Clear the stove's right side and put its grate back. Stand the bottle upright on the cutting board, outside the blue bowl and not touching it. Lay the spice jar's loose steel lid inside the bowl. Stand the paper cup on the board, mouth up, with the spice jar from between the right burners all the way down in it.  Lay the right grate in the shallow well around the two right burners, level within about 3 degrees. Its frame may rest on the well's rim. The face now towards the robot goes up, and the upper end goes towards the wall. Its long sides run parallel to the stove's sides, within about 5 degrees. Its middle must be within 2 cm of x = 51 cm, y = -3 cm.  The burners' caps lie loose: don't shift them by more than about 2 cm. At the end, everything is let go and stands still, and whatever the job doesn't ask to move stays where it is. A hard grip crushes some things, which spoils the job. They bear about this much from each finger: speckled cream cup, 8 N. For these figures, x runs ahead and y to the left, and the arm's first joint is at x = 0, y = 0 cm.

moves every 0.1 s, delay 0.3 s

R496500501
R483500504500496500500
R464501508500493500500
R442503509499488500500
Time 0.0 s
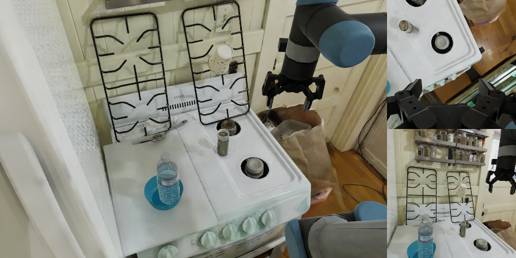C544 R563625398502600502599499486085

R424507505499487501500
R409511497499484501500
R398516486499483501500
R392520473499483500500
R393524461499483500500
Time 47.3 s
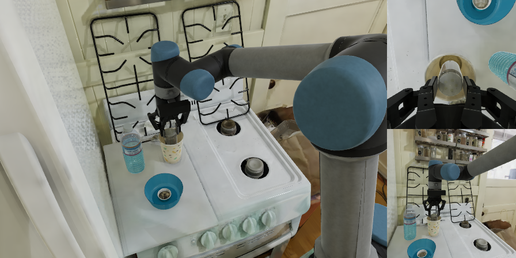C544 R481669419500600500406500467038

hold
R501501499500500500514
R501501500500500500506
R500500500500500500506
hold
R500489500
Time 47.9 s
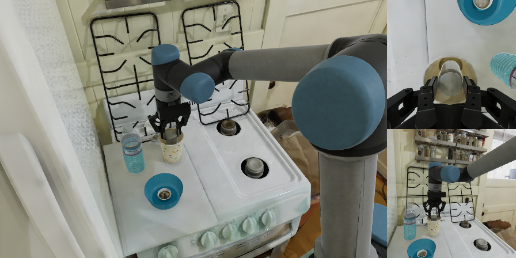C544 R481669419500600500406500467043

R501479500
R509470501500500500495
R516468501500500500495
R521470502500500500490
R521472501500500500494
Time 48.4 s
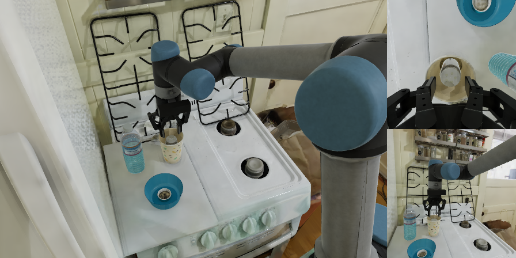C544 R482664419500600499406500467044

R513483502500500500495
R506492501
hold
hold
hold
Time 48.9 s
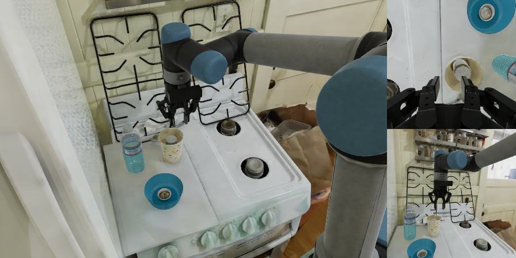C544 R489655419500600499406500467034

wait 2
R500499502501500501500
R500500507502500502500
R500502514504500503500
R500505521505501505500
R500507527507501506500
R502508533509500507500
R503508538511500508500
R506508542512500509500
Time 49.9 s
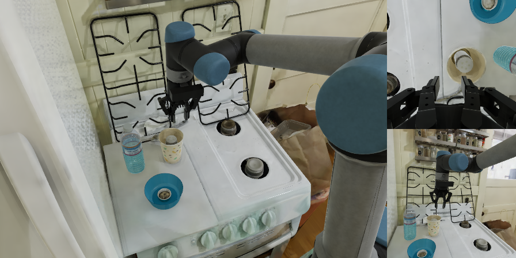C544 R489655426494600506406497467034

R508507545513500509500
R512505546515500509500
R515502547517500509500
R519499546518500508500
R522496545518500507500
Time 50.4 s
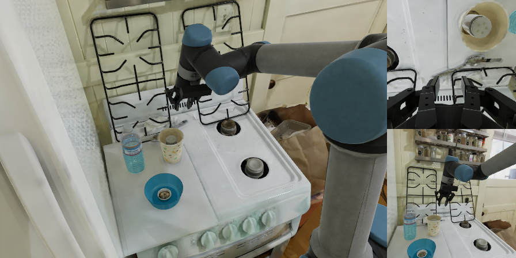C544 R492656446481595526407491466034

R526494541519501507500
R529492538520501506500
R532490534520501505500
R533488530520501504500
R534487524519501504500
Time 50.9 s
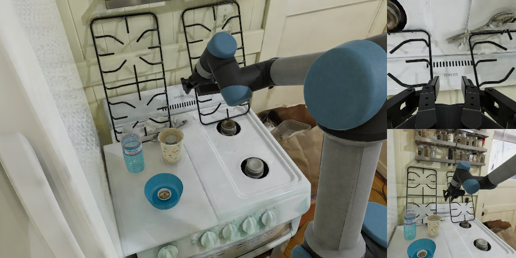C544 R502653466470579554407490464034

R534486519519502503500
R534485515518502502500
R532486511517502501500
R530487508515502500500
R527488504513502500500
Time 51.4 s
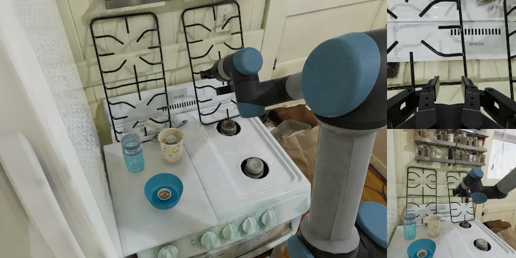C544 R517645477468556576407497464034

R524490502511502499500
R519493500509501499500
R514495500506501499500
R508498499504501500500
R503501499
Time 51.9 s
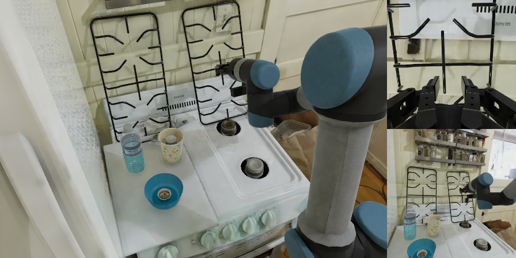C544 R529638480471539587406505467034

R501503499
R500504499
R499504499
R499502499
hold
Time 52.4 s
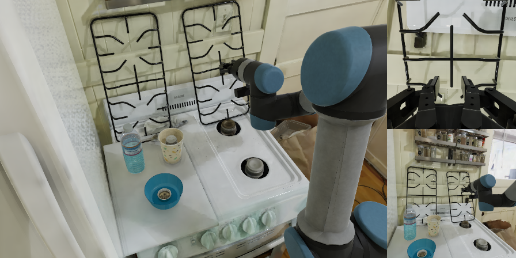C544 R532637480472535589406506468034

hold
hold
R494506516
R484519545499500500500
R480525557
R487517538
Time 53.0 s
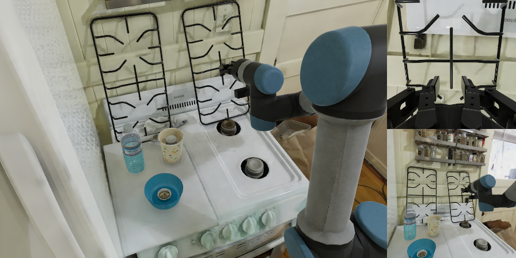C544 R531637480472536589406506468034

R496505512
hold
hold
hold
R499499500500500500466
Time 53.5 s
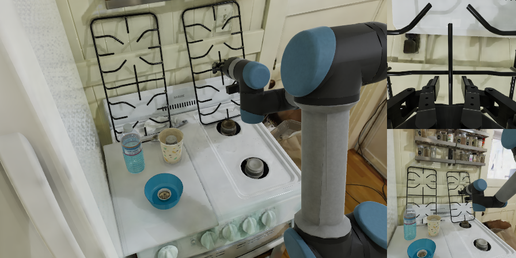C544 R526644495472537589406506468034

R499499500500500500466
R500498500500500500467
R500498500500500500482
R500498500500500500493
R500498500500500500493
R502489496500500500493
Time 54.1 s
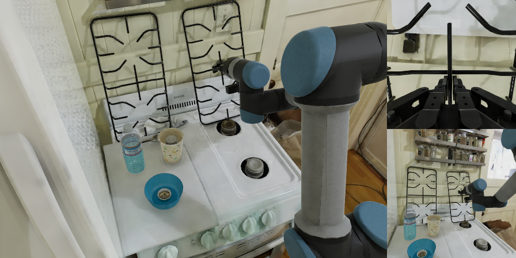C544 R526644495472537588406506468007

R503480493
R506473484497500499493
R508474479494500498493
R513472467488500496493
R515470461485500495493
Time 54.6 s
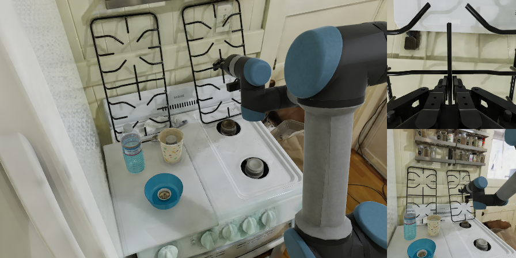C544 R527639492472538588406506467007

R517467455482500493493
R516468456482500493493
R517468456482500493493
R516467457483500494493
R514471464486500495493
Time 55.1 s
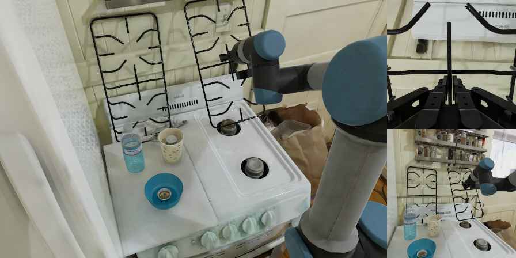C544 R533627475476561576406506466007

R511476472489500496493
R507486486495500498493
R504491495
R501497502
R501498501
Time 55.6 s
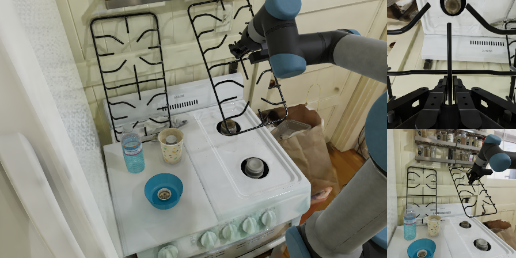C544 R538616459481578560407505464007

R501497501
R501498501
hold
hold
hold
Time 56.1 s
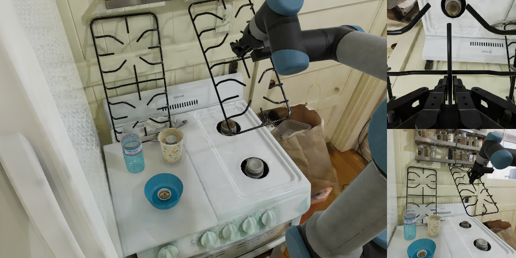C544 R538615460481577561407505465007

R501525500494501499493
R505585496480502494493
R512654481463503489493
R511622481470502491493
R515627462467502491493
R519618450467501490493
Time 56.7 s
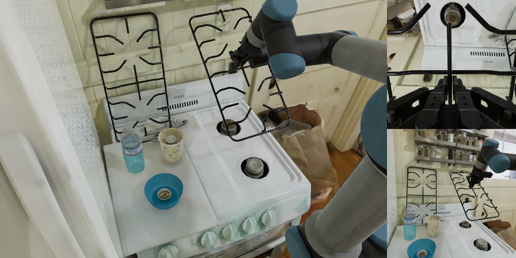C544 R540640458487589544406504466007

R517603455471501491493
R511556468483501494493
R504519487494501498493
R504516489495500498493
R501502498
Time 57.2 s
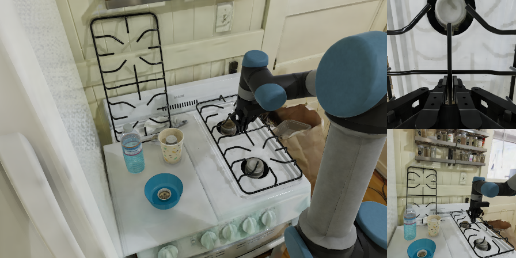C544 R546685443499600504406501466007

R501502497
R500502497
R500502497
R500501498
hold
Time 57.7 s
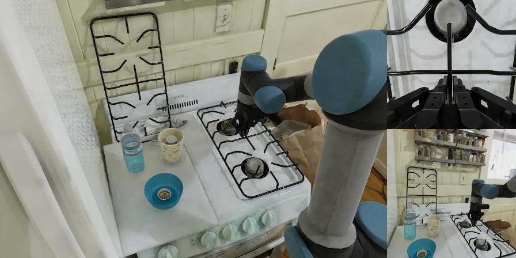C544 R547688440501600500406501467007

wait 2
R498506505
R494518516498500500493
R492522522
R494515515
R498504506
R499499501
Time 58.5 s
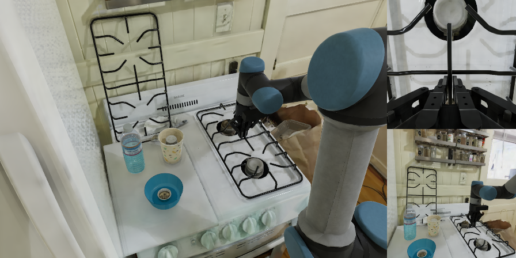C544 R546694444501600498406501466007

R499499502
R499499502
R500499502
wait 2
R500499501500501500523
R500499501500501500523
R500499500500500500523
R500499500500500500512
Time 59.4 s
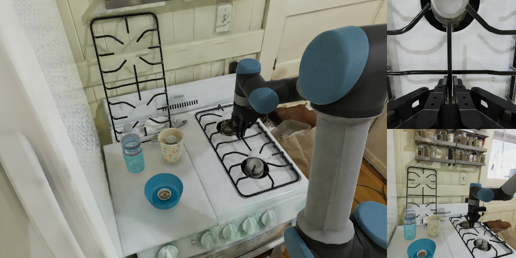C544 R545695445501600498406501467007

R500486499
R500473499
R500459499499500500509
R500454500499500500509
R500446500500500500527
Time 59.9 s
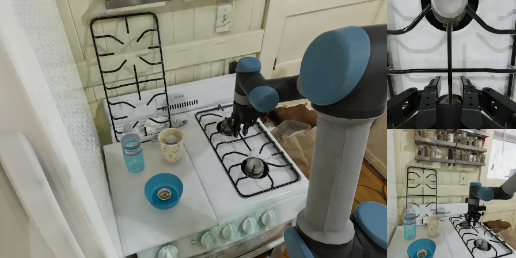C544 R545690446501600498406501467029

R500441500500500500519
R500438499500500500535
R500438499500500500523
R501448499500500500528
R501458500500500500517
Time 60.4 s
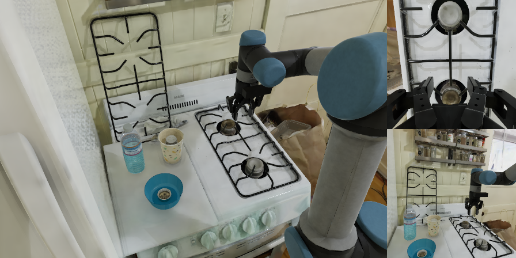C544 R545666446501600498406500467057

R500478500500500500510
R500491500
hold
hold
R500501498
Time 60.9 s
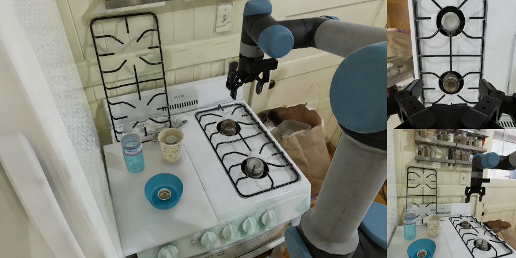C544 R545649446501600498406500467084

R500501498
hold
hold
hold
hold
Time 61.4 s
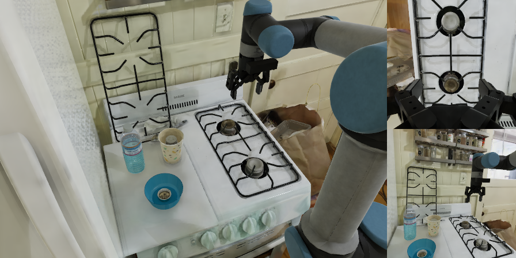C544 R545649446501600498406500467084

hold
hold
hold
hold
hold
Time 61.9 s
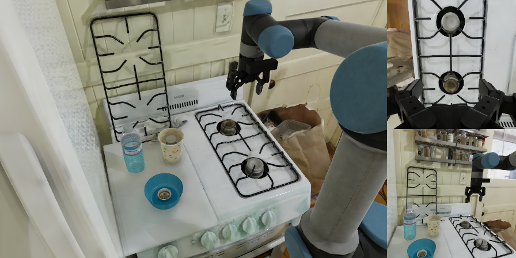C544 R545649446501600498406500467084

hold
hold
hold
